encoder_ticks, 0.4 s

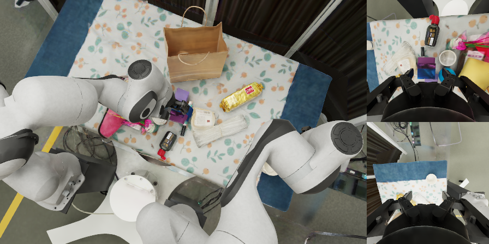R joints -11 -24 -19 -141 -9 118 22, 356 -472 295, 0 0 -100, -100 3 0, 85. L joints -12 7 -26 -145 -30 158 119, 378 -64 105, -1 -29 -96, -10 95 -28, 80. Camera 149 -208 1248, 17 8 -98, 40 -92 -1
1926,1775,1827,445,1948,3387,2298,85,1909,2126,1755,394,1710,3851,3401,80

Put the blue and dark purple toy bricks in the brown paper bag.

1926,1775,1827,445,1948,3387,2298,85,1910,2150,1748,410,1691,3861,3423,80
